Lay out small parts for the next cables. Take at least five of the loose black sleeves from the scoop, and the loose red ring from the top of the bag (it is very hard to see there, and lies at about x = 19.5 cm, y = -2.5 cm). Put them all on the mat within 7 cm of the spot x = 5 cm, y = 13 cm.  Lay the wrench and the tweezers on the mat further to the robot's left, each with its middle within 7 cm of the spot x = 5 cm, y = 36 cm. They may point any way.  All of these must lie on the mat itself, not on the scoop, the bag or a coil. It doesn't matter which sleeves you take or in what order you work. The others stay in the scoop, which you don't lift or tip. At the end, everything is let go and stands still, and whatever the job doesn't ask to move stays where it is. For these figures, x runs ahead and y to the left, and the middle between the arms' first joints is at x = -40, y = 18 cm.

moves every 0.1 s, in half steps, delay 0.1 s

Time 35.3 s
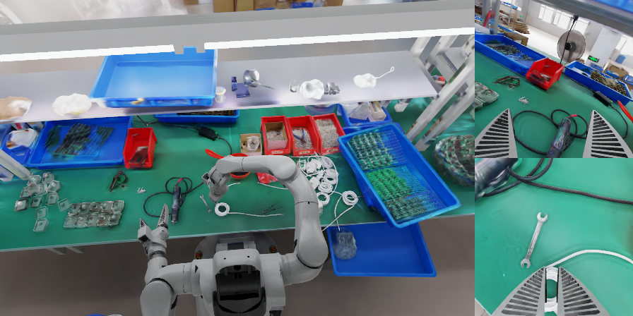C557 R470838402487599510563500578026e551723374 L399795371472535589586468540119e428746211

R549498491498478500540
R551496492498480500540
R565498493500468500531
R551498494498478498513
R551496492498478498500
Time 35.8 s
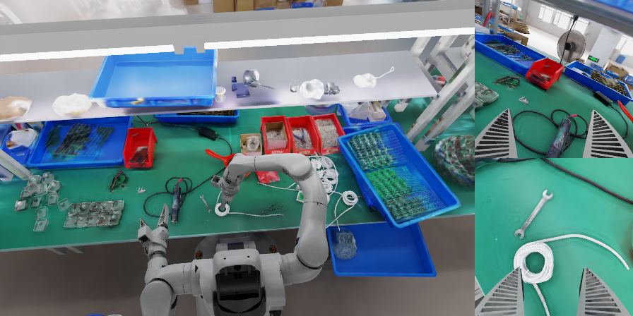C557 R484838400485599506541500591093e563720374 L399795371472535589586468540119e428746211

R563496492500466500500
R551498492498478500500e547496491
R549496491498480500500e545496489
R563498488498468500500
R549498489498480500500
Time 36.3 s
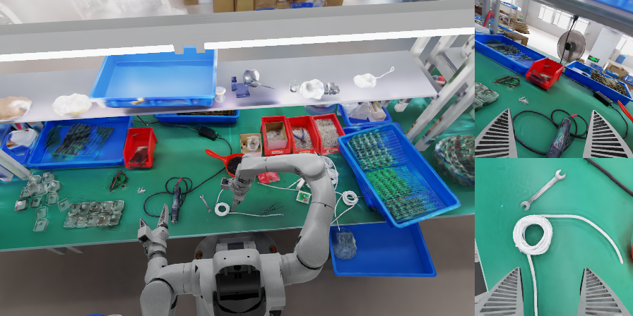C557 R495837400484599504521500598094e573719372 L399795371472535589586468540119e428746211

R542492495500478500500
R559496494500466500500
R541494493498478502500
R540490497500480502500
R561494494500468500500
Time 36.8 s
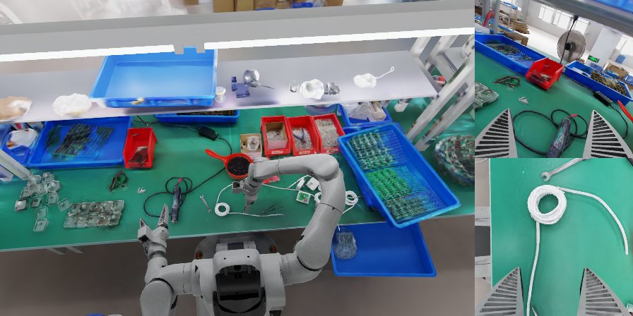C557 R510838397485599498495501600094e585713368 L399795371472535589586468540119e428746211

R540492495500478500500e538492479
R538490499500478502500e538496477
R561500492500468500500
R543498493500480502500
R534492496500480502500
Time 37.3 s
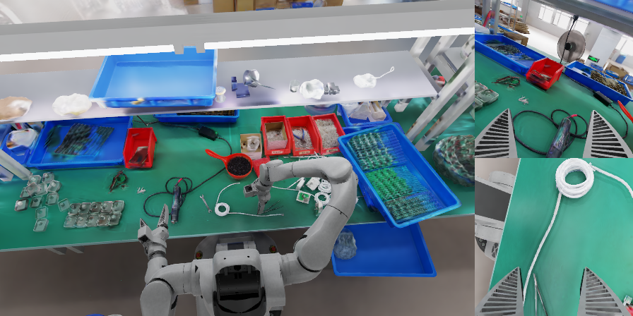C557 R523838396486599495470501595094e595710362 L399795371472535589586468540119e428746211

R550500496500474500500
R544498497500478500500
R534498502500488500500
R532500502
R530500502e521508481
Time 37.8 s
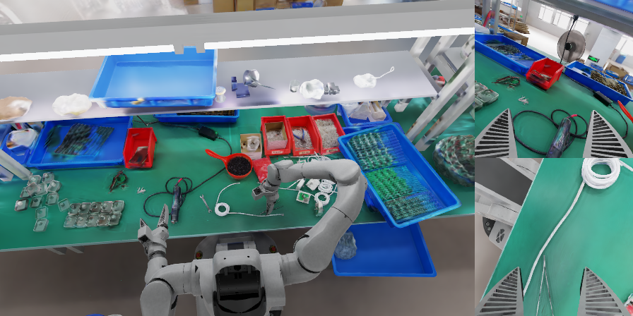C557 R532839395487599492455501589094e600708358 L399795371472535589586468540119e428746211

R524500502500498500500e519508483
R518502497
R516502497
R514500501
R514500503
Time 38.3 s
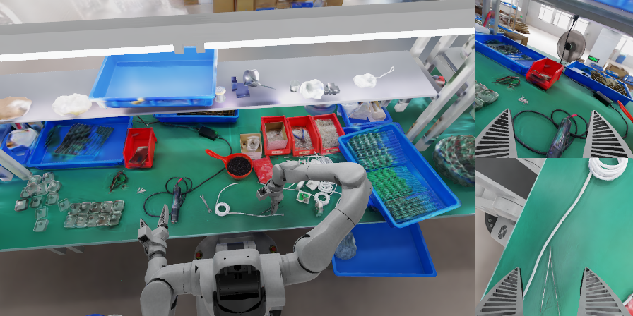C557 R538839394487599492453501588094e604709354 L399795371472535589586468540119e428746211

R516500503
R516500503
R512498503500498500500
R506498502
R504498504
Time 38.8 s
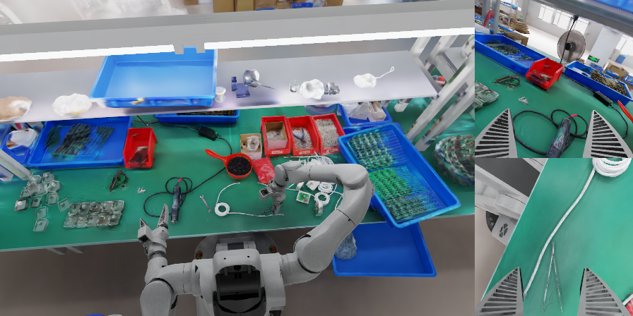C557 R540840394487599492452501588094e606709353 L399795371472535589586468540119e428746211

R504498504
R504498502
R504498502
R504500502
hold
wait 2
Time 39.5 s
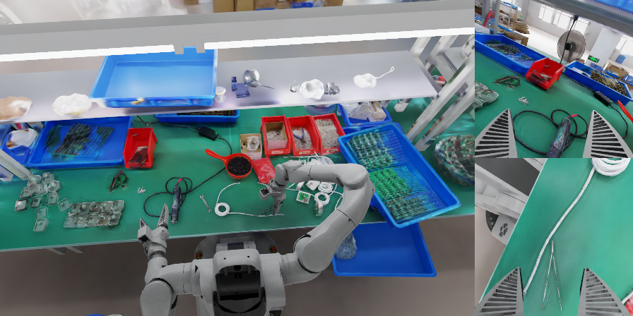C557 R541839394487599492452501588094e606709353 L399795371472535589586468540119e428746211

hold
R502518500500502500460
R504532502500502500460
R502538498500500500460
R500524498500500500475
R498520498500500500483
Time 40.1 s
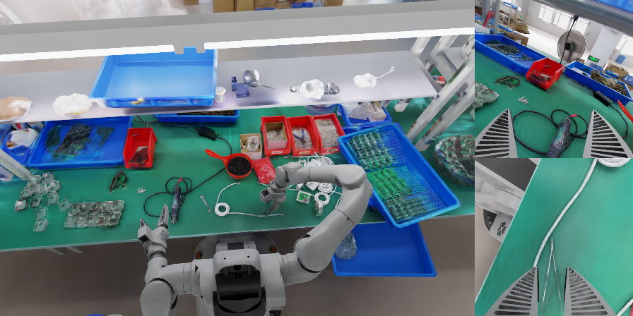C557 R542844395487599492453501588034e605712354 L399795371472535589586468540119e428746211

R496520500
R496518498
R496514500
R496512502
R494508502
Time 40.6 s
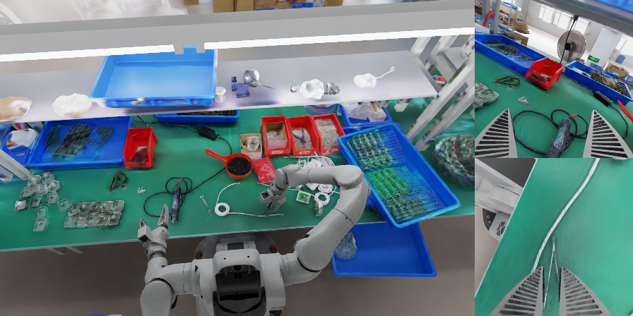C557 R542849394487599492453501589024e604714354 L399795371472535589586468540119e428746211

R494508500
R494510500
R494512500
R494508502
R496502502
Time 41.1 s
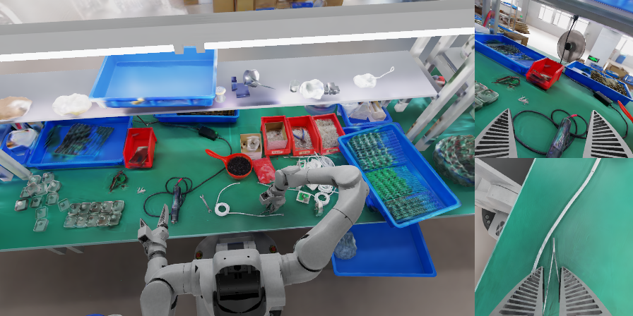C557 R542851394487599492453501588024e604715355 L399795371472535589586468540119e428746211

R496500502
R496500502
R496500502
R496500502
R496500502
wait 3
R500500500500500500475
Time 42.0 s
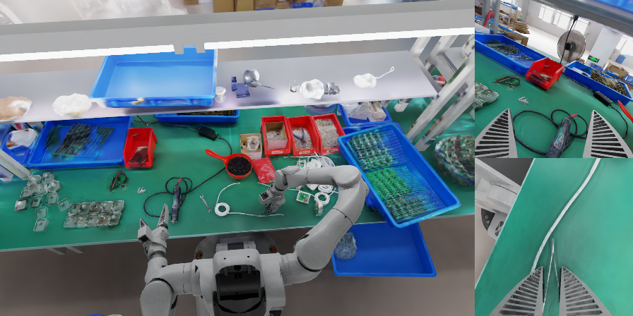C557 R541851394487599492453501588024e604715355 L399795371472535589586468540119e428746211

R500500500500500500475
R500500500500500500487
R500500500500500500487
R500500500500500500487
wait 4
R486464501
R472428502
R450432504500514500490
